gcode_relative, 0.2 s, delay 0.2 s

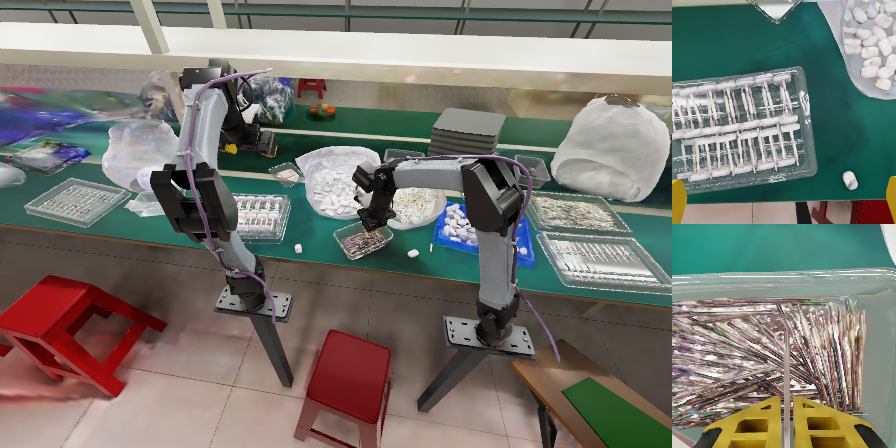R 273 8 66, 14 13 -98, 59 -81 -2, 2. L 280 356 313, 50 0 -86, -1 -100 -1, 93. Camera -344 25 692, 70 11 -70, 15 -99 0

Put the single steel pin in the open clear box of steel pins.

T1 G91 G1 X-0.6 Y-0.5 Z-4.0 A0.0 B0.0 C0.0 S0.0
